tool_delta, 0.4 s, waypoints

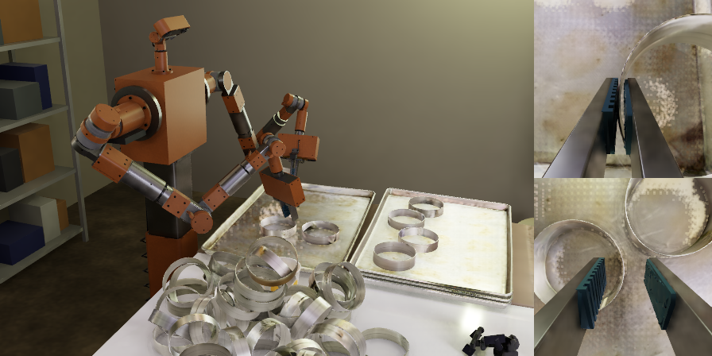R 78 775 1767, 26 95 19, 61 -1 -79, 32. L 100 754 2089, -15 85 -50, -95 1 30, 4. Camera 853, 0 34 94, 100 0 0

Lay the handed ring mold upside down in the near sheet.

R537528451501527495501 L548461499477521470496
